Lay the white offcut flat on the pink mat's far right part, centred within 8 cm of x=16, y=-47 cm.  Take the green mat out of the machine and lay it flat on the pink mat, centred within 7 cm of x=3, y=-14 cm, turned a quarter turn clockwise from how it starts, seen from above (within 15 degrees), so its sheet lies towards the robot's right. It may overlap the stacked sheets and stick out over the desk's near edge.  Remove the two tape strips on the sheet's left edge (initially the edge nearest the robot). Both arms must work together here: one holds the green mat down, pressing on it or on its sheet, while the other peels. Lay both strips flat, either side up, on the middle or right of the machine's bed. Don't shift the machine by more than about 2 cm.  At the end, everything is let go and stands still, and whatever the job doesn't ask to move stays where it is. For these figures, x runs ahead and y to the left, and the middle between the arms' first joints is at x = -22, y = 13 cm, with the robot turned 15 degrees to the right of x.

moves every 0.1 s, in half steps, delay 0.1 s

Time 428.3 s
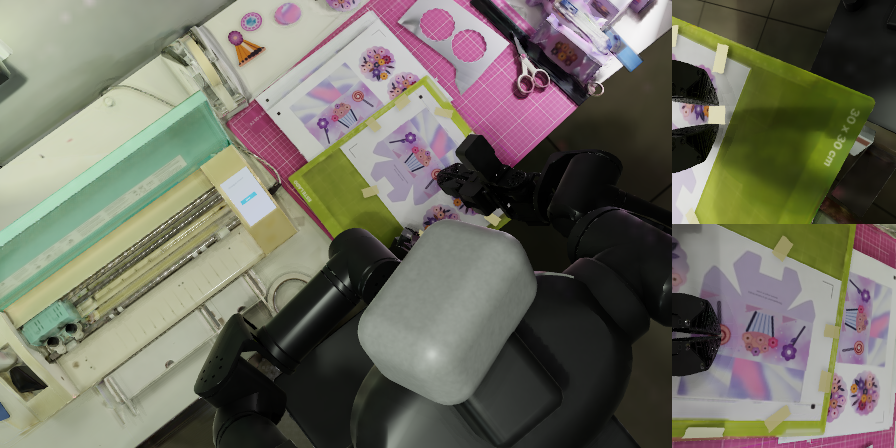C580 R550827330457582537565499576000e644736270 L540825298517592535410500544017e468753229

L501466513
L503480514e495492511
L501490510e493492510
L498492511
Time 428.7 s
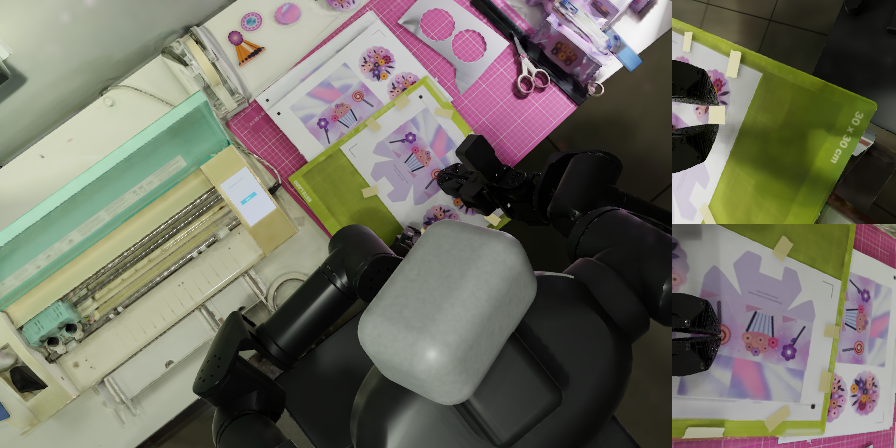C580 R550827330457582537565499576000e644736270 L540821299518592536410501544017e468753230

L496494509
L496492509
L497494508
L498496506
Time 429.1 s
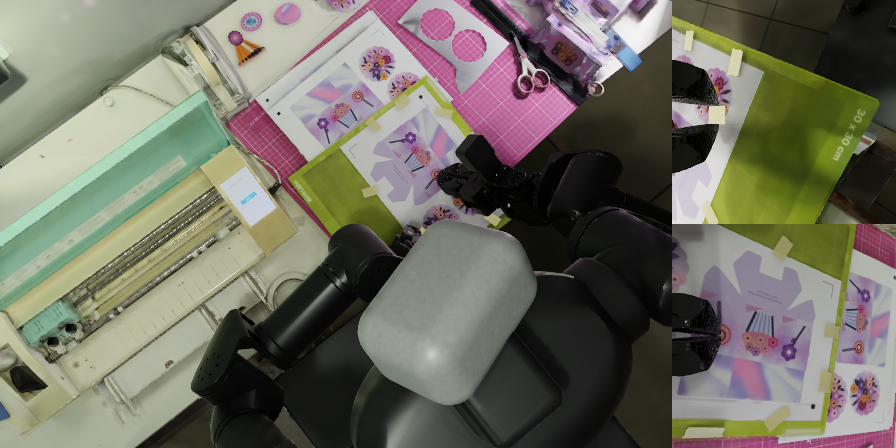C580 R550827330457582537565499576000e644736270 L540821300518592536410500543017e468753230

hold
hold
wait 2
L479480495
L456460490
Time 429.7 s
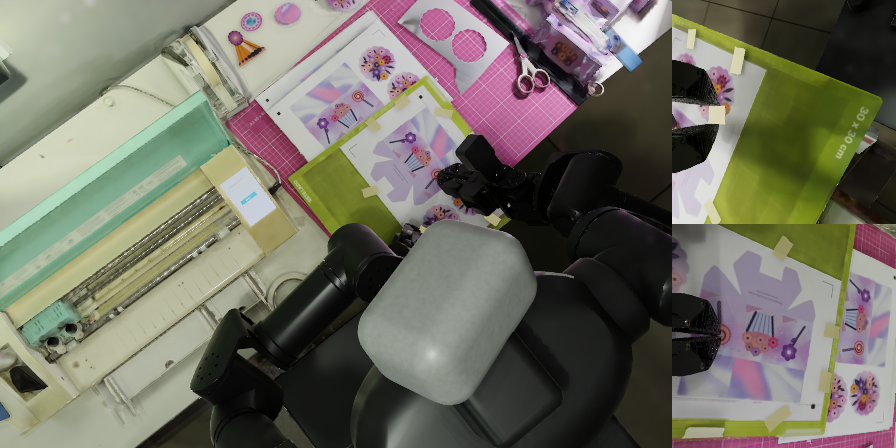C580 R550827330457582537565499576000e644736270 L539819299518591536410501543017e465751229

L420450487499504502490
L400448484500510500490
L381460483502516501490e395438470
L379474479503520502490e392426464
